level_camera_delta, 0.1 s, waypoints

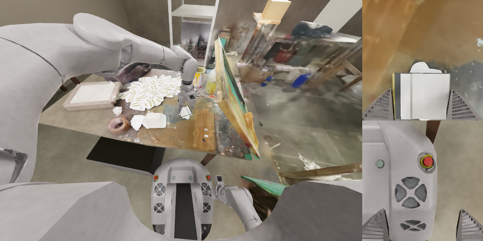R 253 939 -8, 0 100 4, 100 0 0, 119. L 39 573 484, 0 100 0, -94 0 -33, 94. Base. Head 0 55. Camera 609, 1 82 57, 100 -1 0

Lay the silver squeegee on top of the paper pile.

R501501501500500500500 L500502500500501500495 E500499
